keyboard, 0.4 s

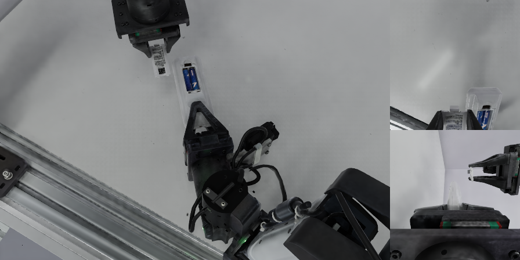R 9 607 355, -19 2 98, 0 -100 2, 22. L -56 563 451, 5 100 3, 98 -5 20, 23. Camera 703, 1 88 47, 100 -1 0

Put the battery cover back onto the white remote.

R> x22 L> d47 r14 w1 i1 e1 j1 x11
